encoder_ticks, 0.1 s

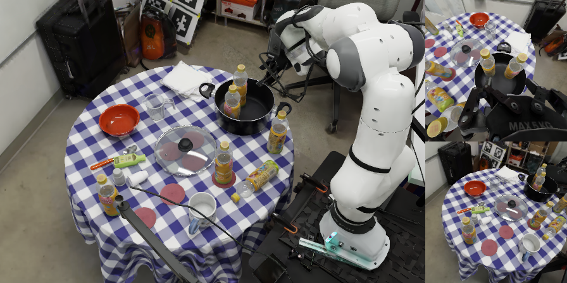R joints -18 12 -18 -126 66 138 66, 541 -277 222, 58 29 -76, 46 -89 1, 84. Camera -29 715 1276, 38 -48 -79, -78 -63 0
1840,2190,1842,611,2799,3616,2802,84

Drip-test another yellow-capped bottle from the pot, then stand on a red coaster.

1835,2233,1836,662,2822,3642,2863,84
